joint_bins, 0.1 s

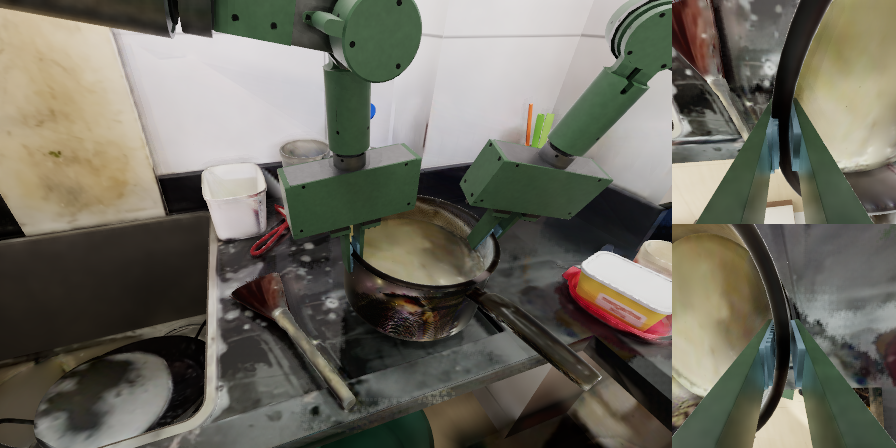R joints 19 54 11 -99 103 91 61, 528 -225 473, 22 23 -95, 13 -97 -21, 12. L joints -51 100 19 -80 -141 75 -94, 480 -27 472, 10 -6 -99, 31 -95 9, 7. Torso joints 539. Base. Camera 136 -2 760, 83 0 -56, 0 -100 1

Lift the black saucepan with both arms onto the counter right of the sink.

127 128 128 128 127 128 128 0 128 128 128 128 128 127 128 0 128 128 128 128
